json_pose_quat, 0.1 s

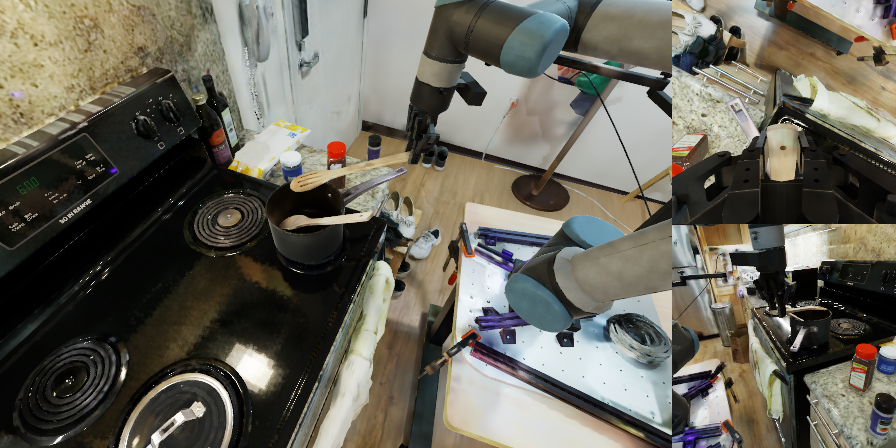R 389 -19 434, 7 9 -99, -49 87 4, 24. Camera 315 551 845, 26 -59 -76, -91 -41 0
{"arm": {"position": [0.389, -0.019, 0.434], "rotation": [0.045, -0.254, 0.966, 0.035], "gripper": 0.024}}

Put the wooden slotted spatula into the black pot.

{"arm": {"position": [0.401, 0.045, 0.449], "rotation": [-0.076, -0.203, 0.976, 0.007], "gripper": 0.000}}
